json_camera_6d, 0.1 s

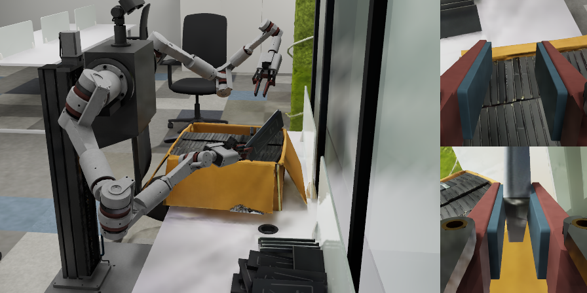R 90 8 1739, 60 -12 79, 73 46 -49, 13. L 157 -211 2004, -28 83 -49, -94 -13 32, 27. Camera 919, 0 -94 -34
{"right": {"position": [0.090, 0.008, 1.739], "rotation": [0.308, -0.878, -0.366, 0.735, 0.464, -0.495], "gripper": 0.013}, "left": {"position": [0.157, -0.211, 2.004], "rotation": [-0.202, -0.546, -0.813, -0.939, -0.127, 0.319], "gripper": 0.027}}

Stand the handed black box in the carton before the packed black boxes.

{"right": {"position": [0.089, -0.033, 1.747], "rotation": [0.196, -0.929, -0.314, 0.811, 0.333, -0.482], "gripper": 0.006}, "left": {"position": [0.159, -0.229, 1.960], "rotation": [-0.216, -0.639, -0.738, -0.923, -0.113, 0.367], "gripper": 0.032}}
